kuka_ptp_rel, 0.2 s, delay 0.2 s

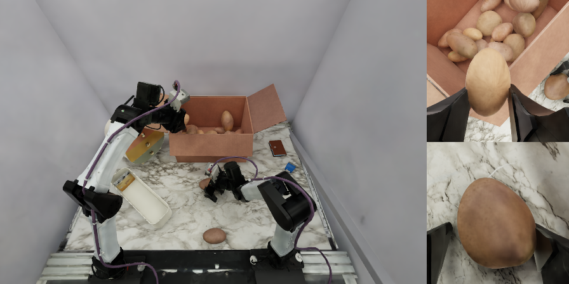R joints 27 103 38 27 -32 -22, 315 -58 20, 36 77 -52, 90 -44 -3, 92. L joints -24 118 137 -55 19 19, 467 53 322, 56 -59 -58, -77 -63 -9, 41. Camera -59 -59 851, 62 -3 -78, -5 -100 0

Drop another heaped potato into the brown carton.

R: PTP_REL {A1 -0.01, A2 0.46, A3 0.17, A4 0.10, A5 0.04, A6 0.10}
R: GRIP(50.7)
L: PTP_REL {A1 0.37, A2 2.43, A3 -1.66, A4 6.08, A5 -0.28, A6 -1.83}
L: GRIP(0.0)
